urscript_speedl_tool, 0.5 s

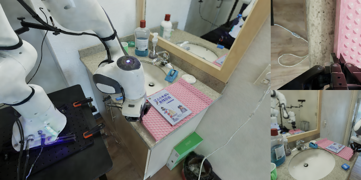R 25 568 374, 13 99 7, 83 -15 54, 5. Camera 597, 0 70 71, 100 0 0

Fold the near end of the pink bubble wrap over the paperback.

speedl(in_tool([0.001, 0.000, 0.000, 0.00, 0.00, 0.00]), a=5)
rq_move(255)
